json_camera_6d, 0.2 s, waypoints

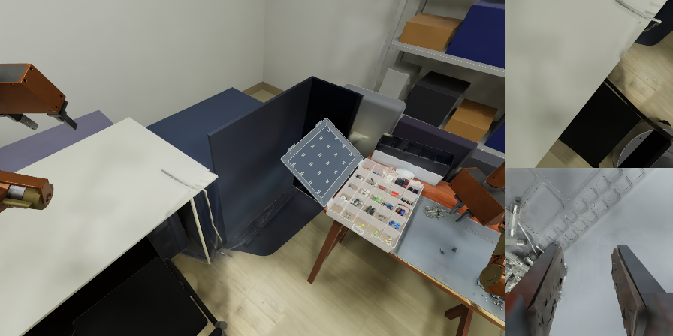R 682 158 801, -1 69 72, 10 72 -68, 21. L -454 -99 542, 3 41 91, 100 0 -3, 84. Base. Camera 728, 0 -70 -72
{"right": {"position": [0.682, 0.158, 0.801], "rotation": [0.994, -0.065, 0.082, 0.104, 0.722, -0.684], "gripper": 0.021}, "left": {"position": [-0.454, -0.099, 0.542], "rotation": [0.017, -0.910, 0.414, 1.000, 0.005, -0.030], "gripper": 0.084}, "base": [0.000, 0.000, 0.000]}

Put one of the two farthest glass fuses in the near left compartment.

{"right": {"position": [0.687, 0.143, 0.815], "rotation": [1.000, 0.026, -0.014, -0.029, 0.726, -0.687], "gripper": 0.022}, "left": {"position": [-0.454, -0.099, 0.542], "rotation": [0.016, -0.910, 0.413, 1.000, 0.004, -0.030], "gripper": 0.084}, "base": [0.000, 0.000, 0.000]}
